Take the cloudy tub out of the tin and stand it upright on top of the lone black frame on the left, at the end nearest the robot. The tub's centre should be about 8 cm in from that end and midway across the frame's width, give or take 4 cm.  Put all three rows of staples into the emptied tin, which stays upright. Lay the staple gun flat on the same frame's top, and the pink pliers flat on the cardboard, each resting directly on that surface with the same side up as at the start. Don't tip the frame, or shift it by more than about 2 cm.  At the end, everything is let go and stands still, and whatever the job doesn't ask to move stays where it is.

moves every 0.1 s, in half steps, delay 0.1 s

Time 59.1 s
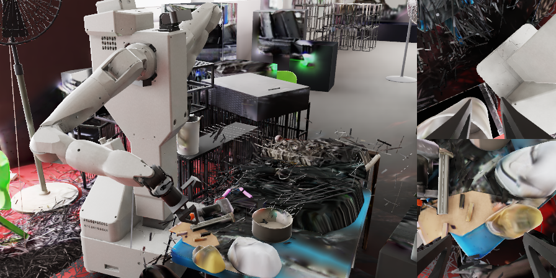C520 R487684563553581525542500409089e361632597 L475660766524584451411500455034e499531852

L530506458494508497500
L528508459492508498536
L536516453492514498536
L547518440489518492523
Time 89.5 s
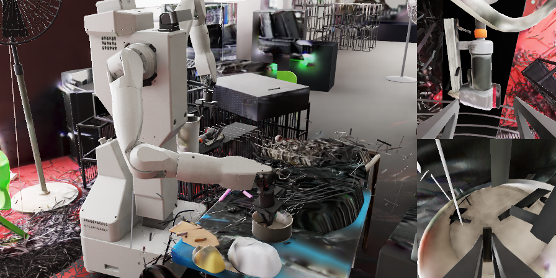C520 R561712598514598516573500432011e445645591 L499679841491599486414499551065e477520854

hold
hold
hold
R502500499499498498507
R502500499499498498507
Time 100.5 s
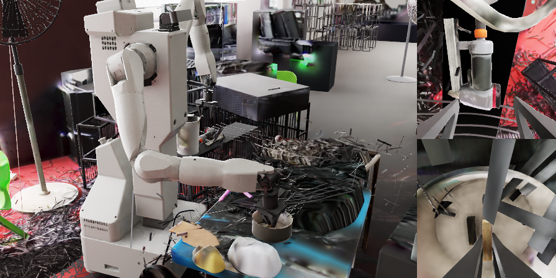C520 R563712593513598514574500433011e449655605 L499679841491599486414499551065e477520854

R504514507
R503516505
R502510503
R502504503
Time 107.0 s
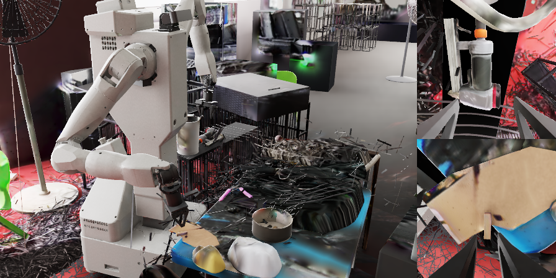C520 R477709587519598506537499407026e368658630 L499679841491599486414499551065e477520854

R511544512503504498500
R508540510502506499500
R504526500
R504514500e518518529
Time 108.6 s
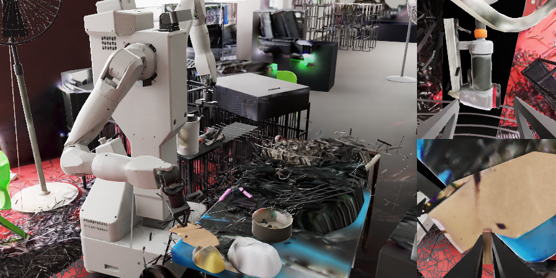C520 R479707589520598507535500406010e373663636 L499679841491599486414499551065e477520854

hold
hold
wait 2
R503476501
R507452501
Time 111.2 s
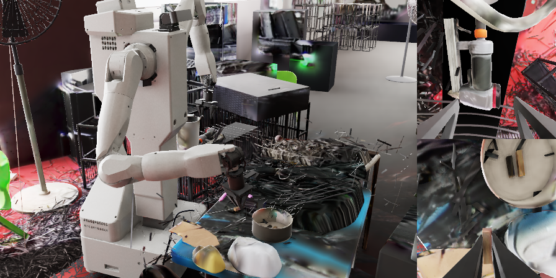C520 R535691590515598513561501421011e421657601 L499679841491599486414499551065e477520854

R555486497498494497500
R553488500501494497500
R559500504500492500500e556480485
R578496496500490500500e573472480
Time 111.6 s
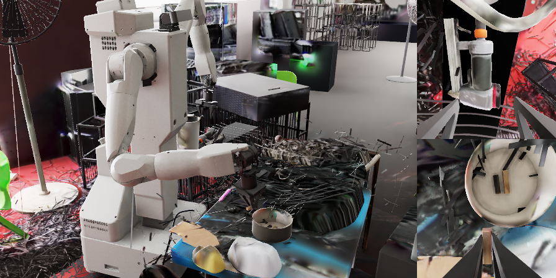C520 R548692591514598514567501426011e434655599 L499679841491599486414499551065e477520854

R552484494501494497500
R553486489501496497500
R562502496500492500500
R576510501500490500500
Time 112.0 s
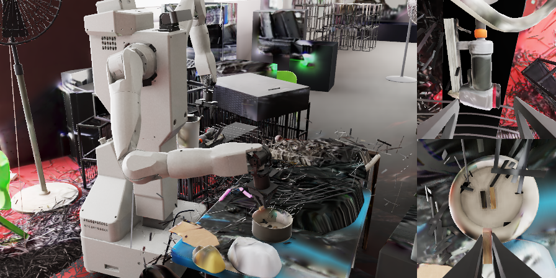C520 R557691589514598514570501428011e443652599 L499679841491599486414499551065e477520854

R566528511501492497500e559486508
R549548505501494497500e542490509
R530556497
R513562490
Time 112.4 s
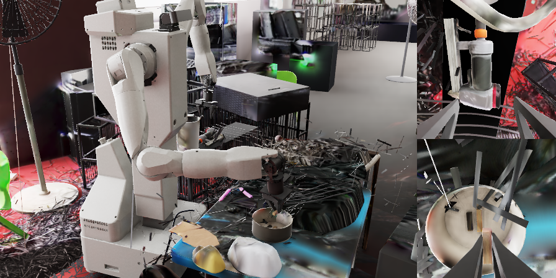C520 R568699591514598515574499433011e453651601 L499679841491599486414499551065e477520854

R505552502
R503542505
R501536506
R500530504
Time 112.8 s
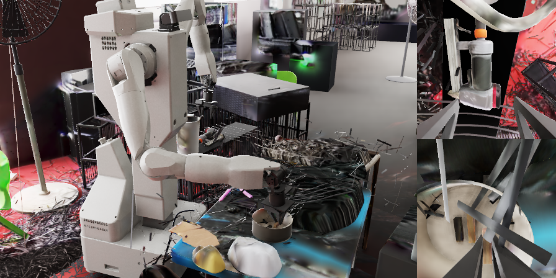C520 R569707591514598515574499433011e455652604 L499679841491599486414499551065e477520854

R497526504e500500500
R499522503e501498497
R499516498
R500514496
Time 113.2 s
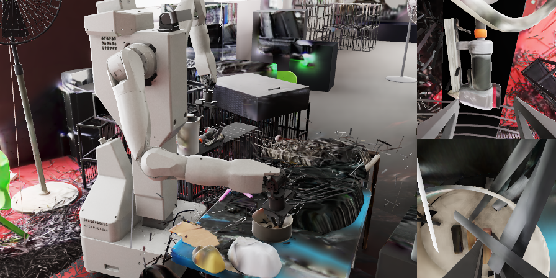C520 R569713592514598515574500433011e455653605 L499679841491599486414499551065e477520854

R501514497
R499514498
R501508502
R502502503
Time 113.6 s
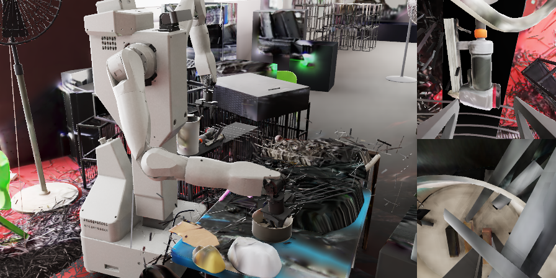C520 R569715591514598515574500433011e455653605 L499679841491599486414499551065e477520854

hold
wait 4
R500500500500498500507
R500500500500498500507
R500502500500500500505
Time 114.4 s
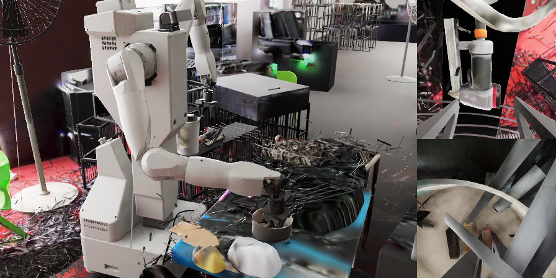C520 R569715591514598515574500433016e455653606 L499679841491599486414499551065e477520854

hold
hold
hold
R500474500
R500448500
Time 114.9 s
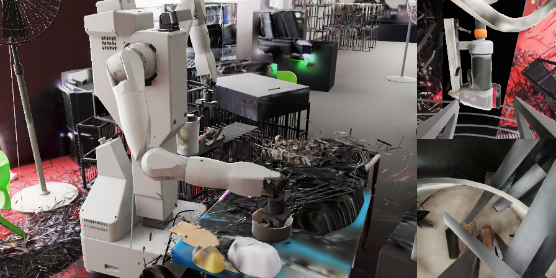C520 R568715591513598516574501433016e455653605 L499679841491599486414499551065e477520854

R502412499
R502390492
R493394513496488497500
R483408539498476497500
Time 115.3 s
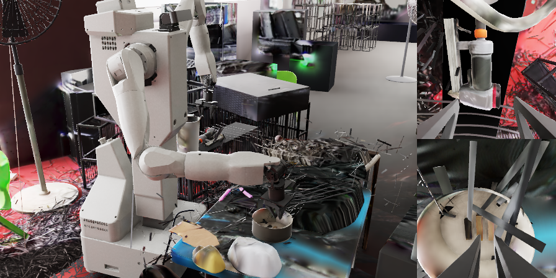C520 R568696594514598517576501435016e453650600 L499679841491599486414499551065e477520854

R476448557499470498522e477478462
R471488567500468500522e475484468
R473500547500474500512
R477498545499476498500
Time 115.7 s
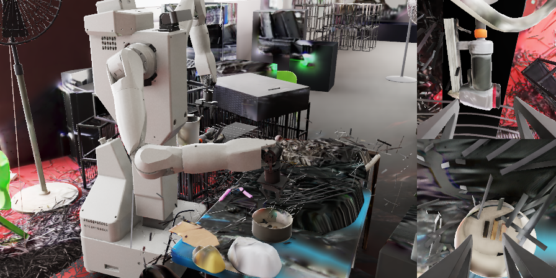C520 R563690608510597520588501453038e450647595 L499679841491599486414499551066e477520854

R475498553499472498500
R479500548500476500500e490484478
R477504554502476499500e492482477
R475500553500472500500
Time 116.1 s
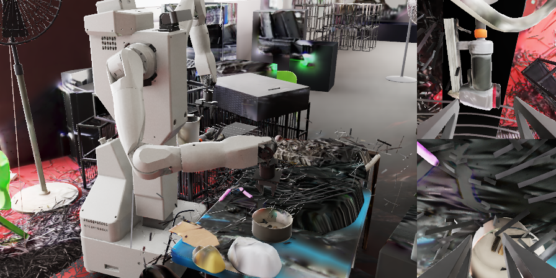C520 R558692620506597523595502470038e448646593 L499679841491599486414499551066e477520854

R484492537499478498500
R482496549501476497500
R477500561502470499500e503484485
R478502556500474500500e505480481
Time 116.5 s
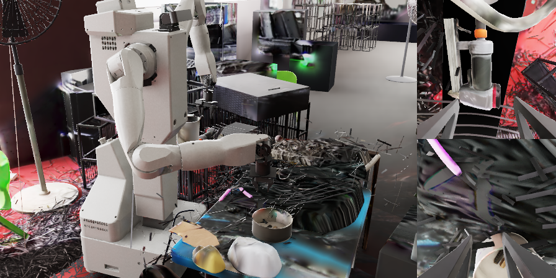C520 R555691630503597525599500487038e448645592 L499679841491599486414499551066e477520854

R481496547500476500500
R488486544500474496500
R483494544499476498500
R478500556500476500500e513484490
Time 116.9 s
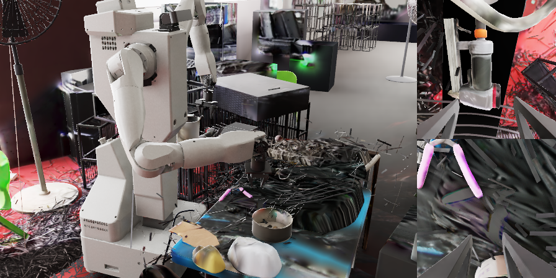C520 R551690640499597525600499505038e449644591 L499679841491599486414499551066e477520854

R476504564502472499500e517482490
R483496548502474499500
R494486538501480497500
R494490535499482498500
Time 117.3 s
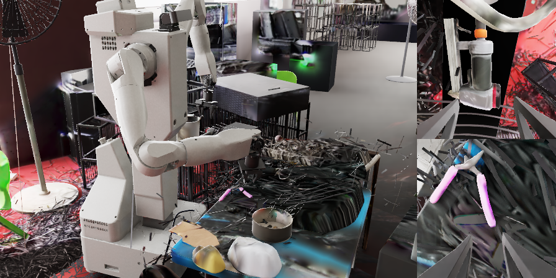C520 R546692651494596526598500522038e452642590 L499679841491599486414499551066e477520854

R490498535500484500500e519484494
R490500535502486499500e519480489
R496494518499490498500
R504488507498494497500
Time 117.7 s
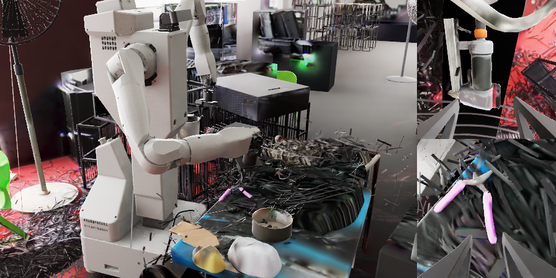C520 R543693659490596526595501532038e454640590 L499679841491599486414499551066e477520854

R500494509499494498500
R495500512500492500500e513482490
R495500512500492500500e516478487
R500494509499494498500
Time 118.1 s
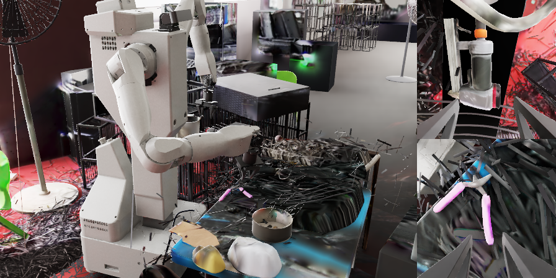C520 R541693662488596525593502537038e456639589 L499679841491599486414499551066e477520854

R507490505501496497500
R504494503
Re503492494
Re503492494
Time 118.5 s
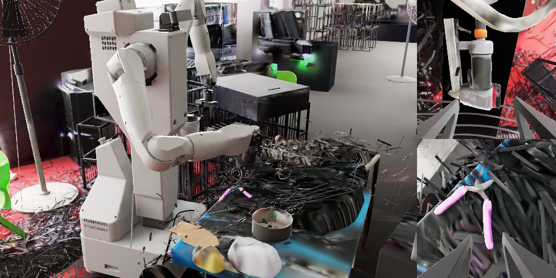C520 R542692662489596526592500538038e457637589 L499679841491599486414499551066e477520854

R504496495
hold
hold
hold
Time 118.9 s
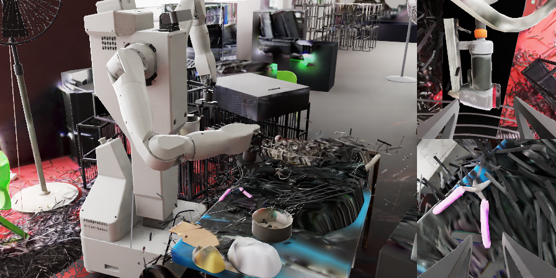C520 R543691662490596526592500538038e457637588 L499679841491599486414499551066e477520854

R495514496503500494500
R491530496508498486500
R479552496509498488500
R473564497509498491500
R481562506508498493500
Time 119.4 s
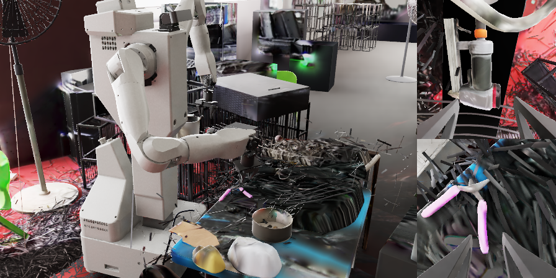C520 R542698662500595532591487539038e452639587 L499679841491599486414499551066e477520854

R487556510
R495550512
R498542517
R502528520
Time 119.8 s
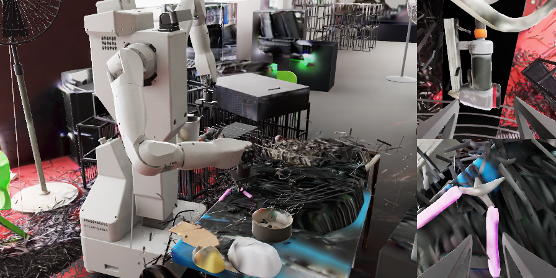C520 R540709663500594533591486538038e448642588 L499679841491599486414499551066e477520854

R502518515
R500514509
R499512507
R498510505499500498470
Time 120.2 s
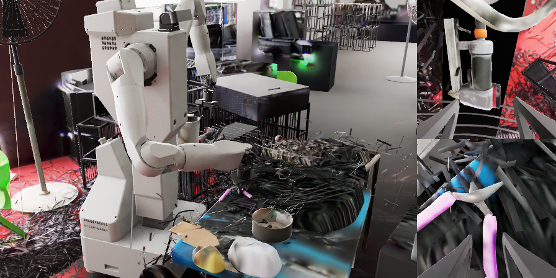C520 R540710665500594533591486539038e449643590 L499679841491599486414499551066e477520854

R500508504499500498469
R499508507501500497483
R501506506502500499492
R501506506502500499492
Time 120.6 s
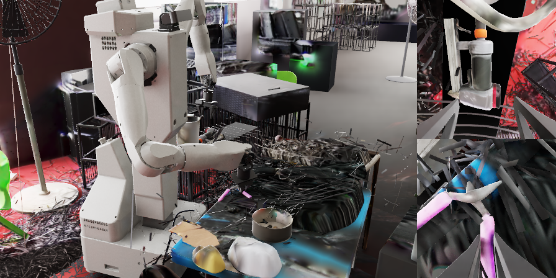C520 R540711665500594533591487539016e449643590 L499679841491599486414499551066e477520854

R501506506502500499492
R501480506
R501452506
R500438504
R504432503
R511454496
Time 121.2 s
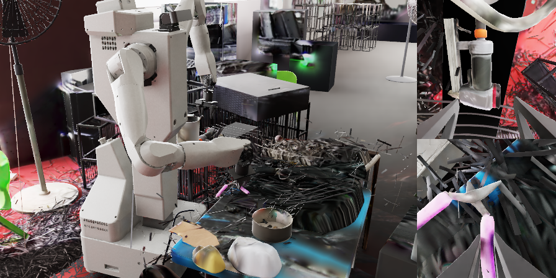C520 R539702666499594533591487539016e449641588 L499679841491599486414499551066e477520854

R505480497
hold
hold
hold
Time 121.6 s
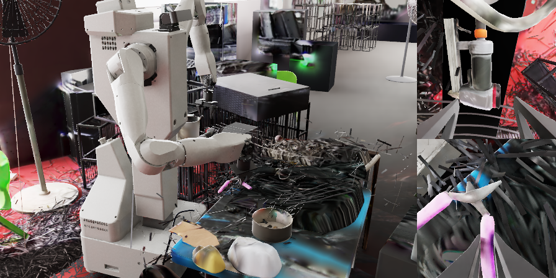C520 R539701666500594533591487539016e450640587 L499679841491599486414499551066e477520854

hold
hold
hold
hold
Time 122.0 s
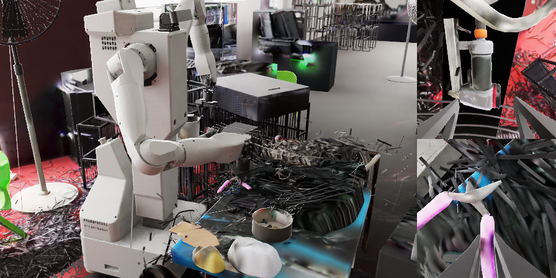C520 R539701666499594533591487539016e449640587 L499679841491599486414499551066e477520854

hold
R497478490
R492458482
R484458454497502499490
R478474435
R470488430497502502490
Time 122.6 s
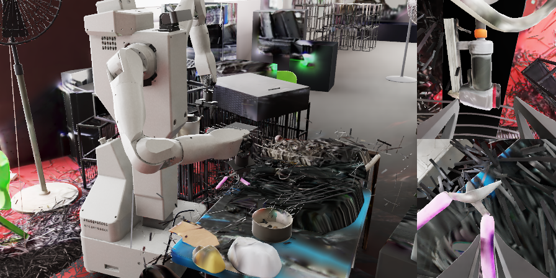C520 R536693660500594533591486539016e445636583 L499679841491599486414499551066e477520854

R466498430496500505490
R467502432
R464502431497502504490
R477502455
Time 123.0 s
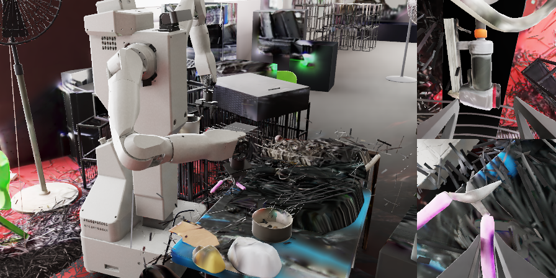C520 R529693645497595531592490538016e437630576 L499679841491599486414499551066e477520854

R477504451
R473502447498500501490
R467500436
R477504446e465486487
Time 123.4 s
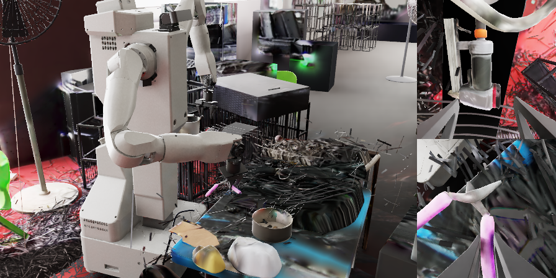C520 R524693635497595530592491538016e430626572 L499679841491599486414499551066e477520854

R476504449497502504490e466488489
R471506452
R463506438497500504490
R473506447
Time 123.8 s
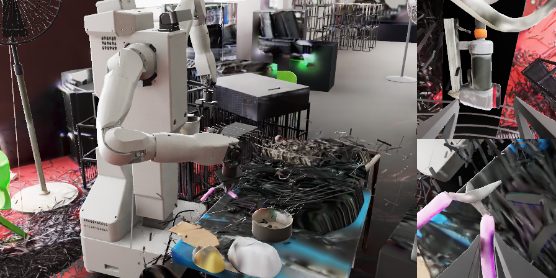C520 R519694627495595530592493538016e425623569 L499679841491599486414499551066e477520854

R477502446
R476500445500500500490
R466502434499502503490
R473504447496502505490
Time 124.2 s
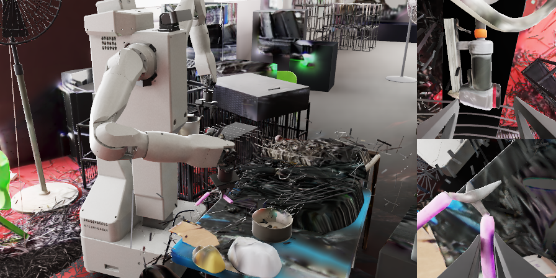C520 R514693617494596529592494538016e419618566 L499679841491599486414499551066e477520854

R476502449
R475502447499500503490
R466502434
R474502446
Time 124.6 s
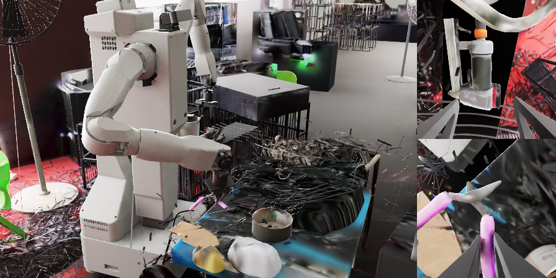C520 R509694605492596528592497538016e413612564 L499679841491599486414499551066e477520854

R477504446497502502490
R472506442497502502490
R468506433
R475504450
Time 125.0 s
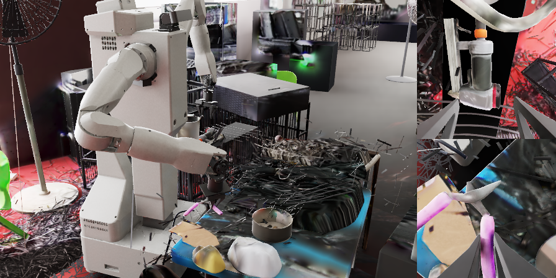C520 R504694595492596527593498537016e408608563 L499679841491599486414499551066e477520854

R478522453497502504490e485500502
R479542454e490512506
R473556460499500503490
R474562473
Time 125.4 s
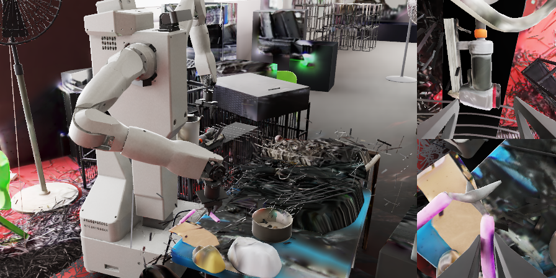C520 R501700586492596525593499536016e406608563 L499679841491599486414499551066e477520854

R486556487
R497546499
R505534504
R502528499
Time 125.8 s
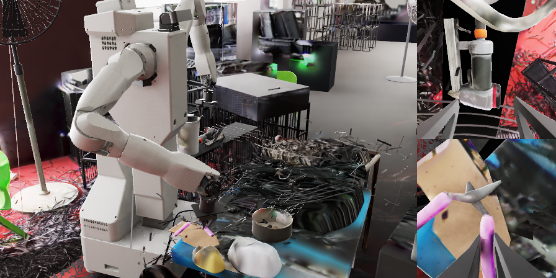C520 R499709586490596526593500536016e406610564 L499679841491599486414499551066e477520854

R499520498
R498516497
R499516498
R500520500
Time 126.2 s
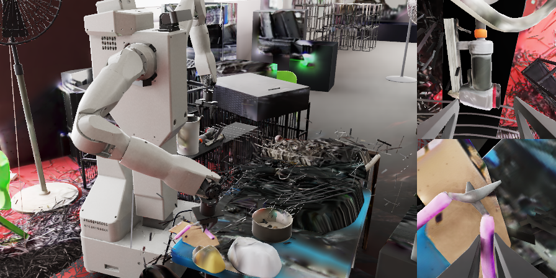C520 R499711586490596526593500536016e407612565 L499679841491599486414499551066e477520854

R501520502
R500520500
R498518501
R497510499
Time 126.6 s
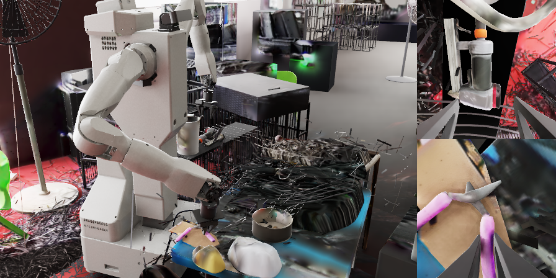C520 R499714586490596526593500536016e407613565 L499679841491599486414499551066e477520854

R497508499
R499508498
R499508498
R499506498
R499506498
R499504498
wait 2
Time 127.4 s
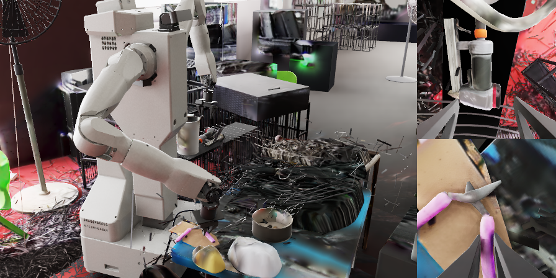C520 R499714586490596526593499537016e407614565 L499679841491599486414499551066e477520854

hold
R502502499498500501517
R502500499498500501517
R500498500501500502514
R499496503
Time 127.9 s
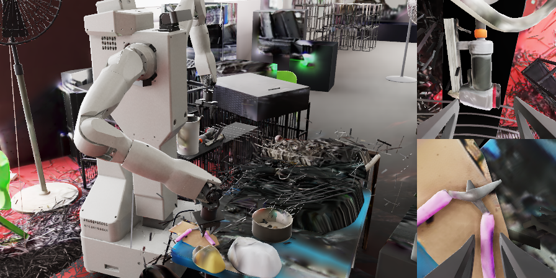C520 R500715585491596525593499537032e408614565 L499679841491599486414499551066e477520854

hold
hold
hold
R501474497
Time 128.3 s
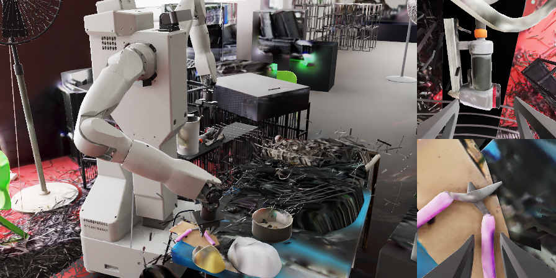C520 R499715586490596526593500537032e407613565 L499679841491599486414499551066e477520854

R503450496
R502424492
R506406483
R505402481
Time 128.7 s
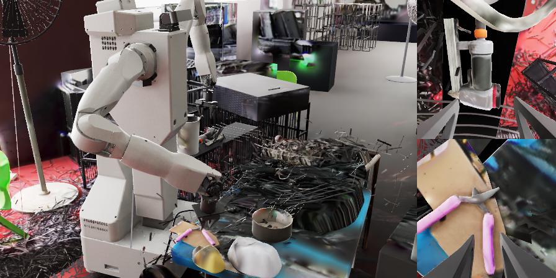C520 R499701585489596526593501537032e405608563 L499679841491599486414499551066e477520854

R505406484
R502424487
R501440490
R502468495
